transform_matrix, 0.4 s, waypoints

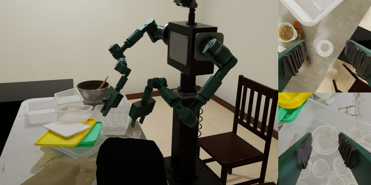R 507 -56 110, 56 2 -83, 5 -100 1, 41. L 355 139 99, 15 -34 -93, -92 -40 0, 62. Camera 902 1676 888, -32 -88 -34, -94 34 0
right matrix: 0.829 0.048 0.557 0.507 0.047 -0.999 0.016 -0.056 0.557 0.013 -0.831 0.110; gripper: 0.041
left matrix: 0.373 -0.915 0.152 0.355 -0.850 -0.403 -0.338 0.139 0.371 -0.003 -0.929 0.099; gripper: 0.062

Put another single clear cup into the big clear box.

right matrix: 0.828 0.062 0.558 0.519 0.059 -0.998 0.024 -0.046 0.558 0.013 -0.830 0.107; gripper: 0.040
left matrix: 0.378 -0.913 0.156 0.355 -0.850 -0.409 -0.331 0.140 0.366 -0.007 -0.931 0.092
